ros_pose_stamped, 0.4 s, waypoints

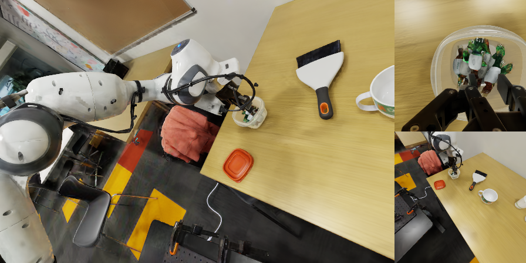R 661 -71 69, 0 0 -100, 43 90 0, 32. Camera 239 -514 631, 37 72 -59, 26 -69 -67
pose: {position: {x: 0.6605, y: -0.0712, z: 0.0687}, orientation: {x: 0.222, y: 0.975, z: -0.002, w: 0.001}}
gripper: {position: 0.0318}

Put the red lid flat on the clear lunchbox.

pose: {position: {x: 0.6313, y: -0.0574, z: 0.1145}, orientation: {x: 0.227, y: 0.974, z: -0.002, w: 0.002}}
gripper: {position: 0.0250}
